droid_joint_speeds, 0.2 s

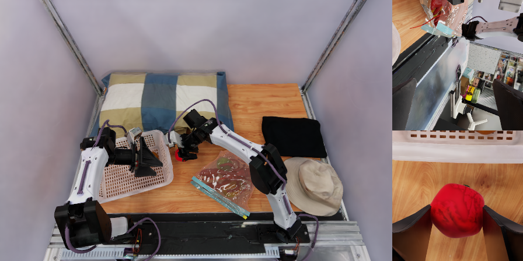R joints 43 126 106 -44 -38 -55, 315 98 89, -17 68 -72, 96 28 4, 58. L joints 9 79 63 -77 67 6, 201 180 223, 11 -92 -38, 3 -38 92, 91. Camera -87 32 985, 50 0 -87, -1 -100 -1

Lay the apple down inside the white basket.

[0.17, -0.31, 0.05, -0.26, 0.32, 0.04, 0.42, -0.04, -0.06, -0.05, 0.02, 0.00, 0.00, 0.01]
